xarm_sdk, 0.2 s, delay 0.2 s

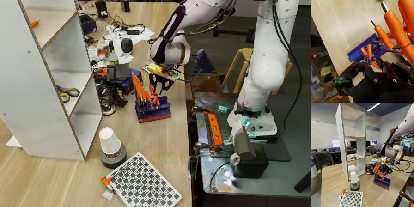R 423 -152 181, 22 15 -96, 94 -29 17, 28. Camera 356 726 943, 7 -71 -70, -100 -9 0
arm.set_servo_cartesian([422.6, -152.0, 180.7, 170.0, -11.8, 75.2])
arm.set_gripper_position(286)

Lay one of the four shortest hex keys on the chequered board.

arm.set_servo_cartesian([434.6, -141.5, 142.5, 170.1, -11.7, 75.1])
arm.set_gripper_position(295)
